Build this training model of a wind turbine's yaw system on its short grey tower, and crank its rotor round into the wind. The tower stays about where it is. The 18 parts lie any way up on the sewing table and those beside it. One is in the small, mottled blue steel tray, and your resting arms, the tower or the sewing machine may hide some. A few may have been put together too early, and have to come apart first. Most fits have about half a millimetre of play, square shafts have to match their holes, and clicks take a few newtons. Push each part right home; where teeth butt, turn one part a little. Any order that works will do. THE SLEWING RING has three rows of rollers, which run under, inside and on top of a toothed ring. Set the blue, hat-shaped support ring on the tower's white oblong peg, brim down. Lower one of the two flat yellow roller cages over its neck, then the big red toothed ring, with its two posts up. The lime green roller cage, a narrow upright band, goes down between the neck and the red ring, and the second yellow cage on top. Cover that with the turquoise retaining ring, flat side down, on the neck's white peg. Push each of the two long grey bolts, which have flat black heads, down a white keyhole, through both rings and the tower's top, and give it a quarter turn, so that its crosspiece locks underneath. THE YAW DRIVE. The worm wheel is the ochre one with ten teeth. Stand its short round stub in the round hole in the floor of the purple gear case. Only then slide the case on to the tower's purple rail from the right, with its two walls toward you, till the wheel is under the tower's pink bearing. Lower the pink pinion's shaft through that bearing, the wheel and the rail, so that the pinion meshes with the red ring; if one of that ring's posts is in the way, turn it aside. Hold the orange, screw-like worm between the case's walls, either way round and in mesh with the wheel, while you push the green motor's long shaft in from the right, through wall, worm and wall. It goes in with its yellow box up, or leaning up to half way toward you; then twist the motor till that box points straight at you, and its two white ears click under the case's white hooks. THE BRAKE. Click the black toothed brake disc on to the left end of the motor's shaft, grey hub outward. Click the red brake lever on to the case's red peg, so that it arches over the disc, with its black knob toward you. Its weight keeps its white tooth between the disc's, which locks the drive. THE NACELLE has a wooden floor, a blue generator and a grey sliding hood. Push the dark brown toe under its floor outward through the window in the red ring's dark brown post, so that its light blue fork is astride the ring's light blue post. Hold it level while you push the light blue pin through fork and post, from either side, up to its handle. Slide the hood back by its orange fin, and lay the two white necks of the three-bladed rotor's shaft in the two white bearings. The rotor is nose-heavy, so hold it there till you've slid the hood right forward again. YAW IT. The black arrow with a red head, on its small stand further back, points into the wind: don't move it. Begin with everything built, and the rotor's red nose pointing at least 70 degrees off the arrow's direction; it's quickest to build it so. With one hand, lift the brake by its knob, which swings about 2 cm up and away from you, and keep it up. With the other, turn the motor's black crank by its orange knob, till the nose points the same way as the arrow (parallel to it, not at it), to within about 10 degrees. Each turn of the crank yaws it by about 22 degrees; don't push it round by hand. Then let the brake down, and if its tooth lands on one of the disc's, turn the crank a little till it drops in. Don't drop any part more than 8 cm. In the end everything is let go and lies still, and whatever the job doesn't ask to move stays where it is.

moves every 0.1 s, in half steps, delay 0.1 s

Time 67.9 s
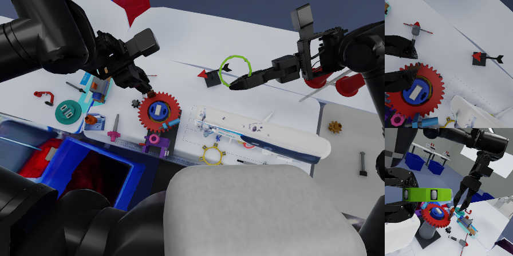C578 R524622309408534480517580557019e609594252 L464649326529594516534506406020e388562271

L694294566556576485500e562402523
L696290514555588496500e569392511
L673314464550590509500e572394497
L632358436545582521500e567406488
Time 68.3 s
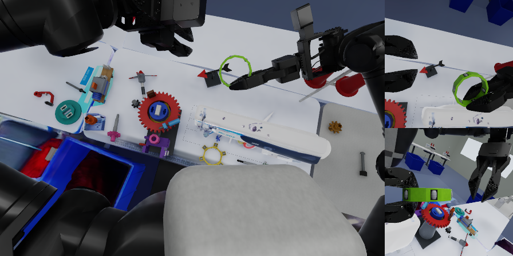C578 R524622309408534480517580557019e609594252 L501610334549583526482539410020e399545275

L588406435538564525500e555426481
L548448456524540519500e535454484
L518480483510516508500e514480492
L502494499
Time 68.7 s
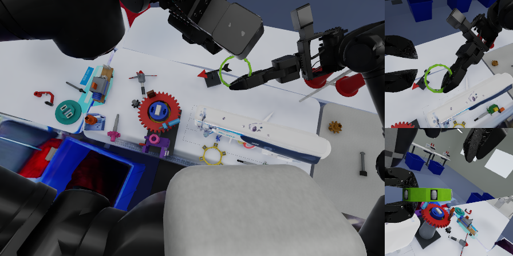C578 R524622309408534480517580557019e609594252 L517594323548584525444551435020e409531273

hold
hold
hold
L505508497506506507500e513492501
L522530482518524522500e540474504
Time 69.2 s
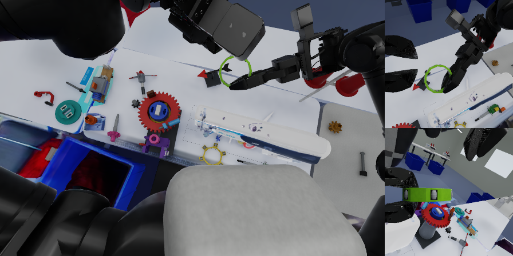C578 R524622309408534480517580557019e609594252 L518593324548584526443552436020e410530273

L537556459530544542500e571458504
L535576445535556553500e592452503
L525576448532554549500e589458499
L511558464520536536500e564474498
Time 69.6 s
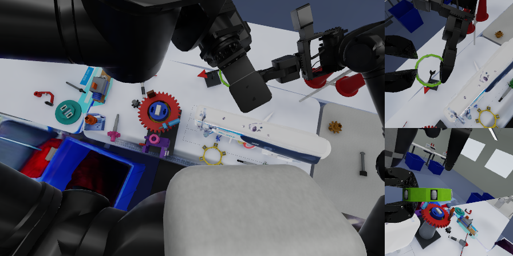C578 R524622309408534480517580557019e609594252 L524604316532589532415542469020e422524273

L502526483508514516500e529488499
L499506496
hold
hold
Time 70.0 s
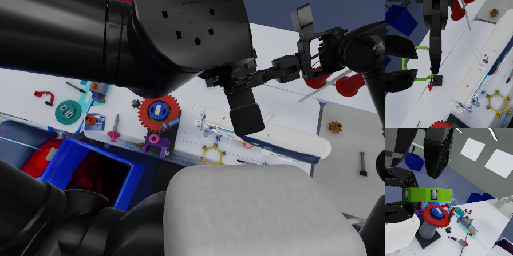C578 R524622309408534480517580557019e609594252 L524609313526590535408534481020e429521273

hold
L502502501500500500540
L503504503500500500540
L503508503500500500540
L503508503500500500540
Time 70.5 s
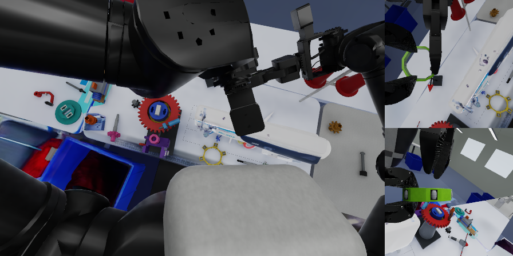C578 R524622309408534480517580557019e609594252 L525609313526590535408534481053e429521273

L501510504500500500533
L501508504500500500522
L501508504500500500510
L503510503
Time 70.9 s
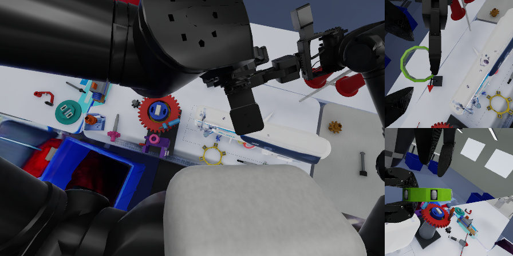C578 R524622309408534480517580557019e609594252 L525611314526590535408534482091e430521274

L504520507
L506526509
L505526509
L504518507
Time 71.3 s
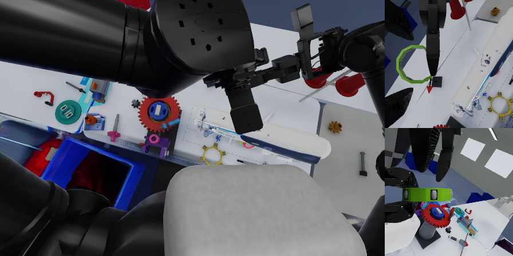C578 R524622309408534480517580557019e609594252 L526614315526590535408534482092e432522275

L504516507
L503514505
L502514506
L502512506
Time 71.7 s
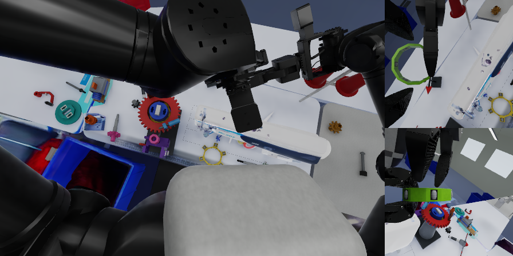C578 R524622309408534480517580557019e609594252 L527617316526590535408534482092e433523277

L501508504
L501508504
L503508503
L501510504
